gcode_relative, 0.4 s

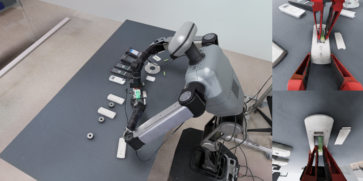R 390 -17 36, -13 24 -96, -87 -50 -1, 9. L 370 27 12, 37 -66 -65, -87 -49 0, 49. Camera 25 835 1167, 26 -59 -76, -91 -40 0

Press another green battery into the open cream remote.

T1 G91 G1 X-1.5 Y2.3 Z-0.5 A0.4 B0.2 C0.2 S22.0
T2 G91 G1 X0.0 Y0.0 Z0.0 A0.0 B0.0 C0.0 S5.0
